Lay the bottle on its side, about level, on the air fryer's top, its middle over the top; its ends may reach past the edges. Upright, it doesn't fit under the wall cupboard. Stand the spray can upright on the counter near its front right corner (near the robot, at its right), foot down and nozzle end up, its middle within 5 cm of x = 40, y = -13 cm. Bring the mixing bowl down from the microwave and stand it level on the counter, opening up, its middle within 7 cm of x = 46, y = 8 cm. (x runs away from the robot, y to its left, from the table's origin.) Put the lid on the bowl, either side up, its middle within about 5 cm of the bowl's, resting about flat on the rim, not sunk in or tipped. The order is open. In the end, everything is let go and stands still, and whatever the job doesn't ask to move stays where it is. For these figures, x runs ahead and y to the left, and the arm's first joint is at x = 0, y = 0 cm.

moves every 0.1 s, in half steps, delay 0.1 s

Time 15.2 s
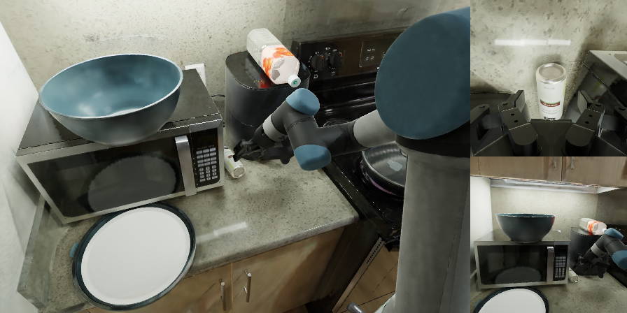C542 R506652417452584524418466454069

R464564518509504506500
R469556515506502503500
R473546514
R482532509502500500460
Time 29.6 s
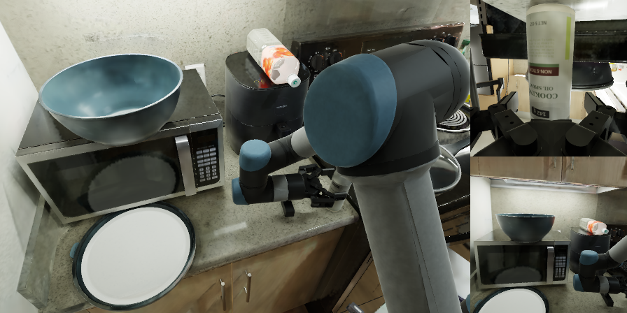C542 R575646386599500512488500599085

R407468486499498504500
R389448473499494520500
R379432461496490534500
R365406449495486552500
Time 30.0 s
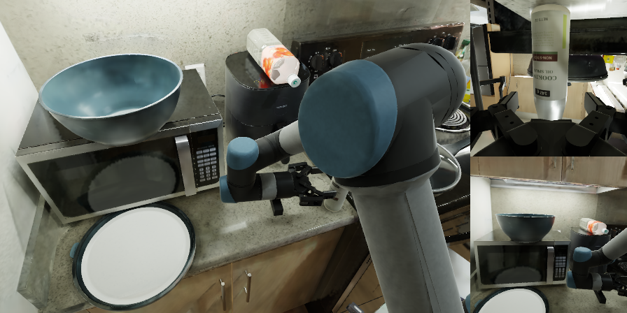C542 R565642384599503513487500599085

R354384439495482566500
R345370431493480576500
R340360428492476582500
R336354428492476584500
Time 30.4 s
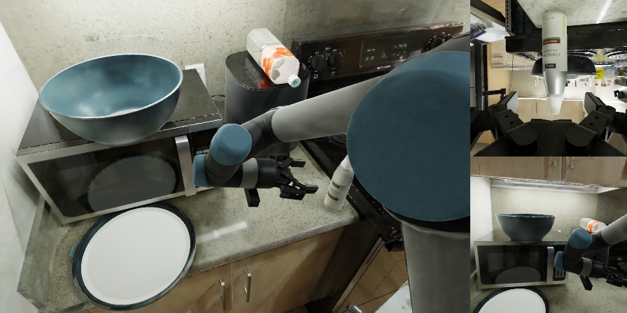C542 R548630378595527518482498598085

R331352429492476586500
R329348433492476584460
R328348435492478582460
R326346436493478578460
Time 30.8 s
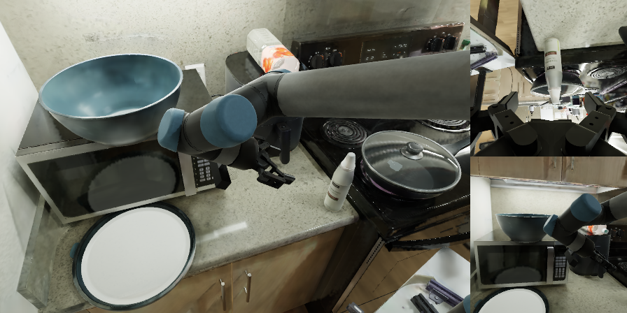C542 R528613369578558525475493596084

R326346436494480574461
R324346438494480572476
R322346438497482568491
R319348441497484566500
